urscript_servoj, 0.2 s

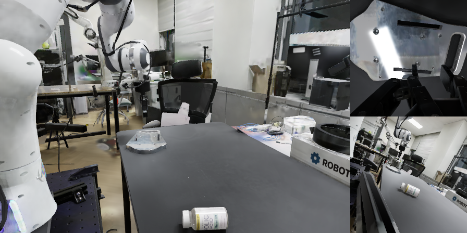R joints 27 33 24 -103 -22 135 76, 447 495 141, 5 1 -100, 25 97 2, 38. Camera 142 -552 410, 40 88 -25, 91 -41 0
servoj([0.4731, 0.5806, 0.4127, -1.7968, -0.3800, 2.3643, 1.3251])
rq_move(147)

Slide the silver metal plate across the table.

servoj([0.6438, 0.8780, 0.3355, -1.3808, -0.4245, 2.2366, 1.4215])
rq_move(144)
